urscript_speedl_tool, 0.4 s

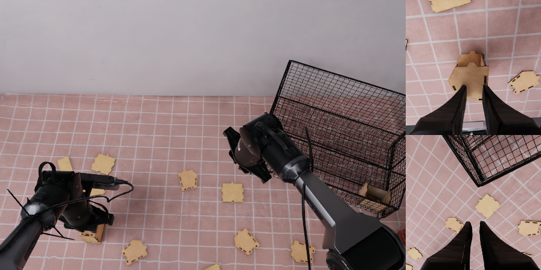R 96 786 344, -9 98 15, 61 17 -77, 11. L -268 864 211, -2 99 -12, 99 0 -12, 20. Camera 939, 0 88 47, 100 -1 0

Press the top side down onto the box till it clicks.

speedl(in_tool([0.000, 0.000, 0.000, 0.00, 0.00, 0.00]), a=5) # right
rq_move(226) # right
speedl(in_tool([-0.026, -0.001, -0.046, -0.01, -0.19, -0.02]), a=5) # left
rq_move(206) # left
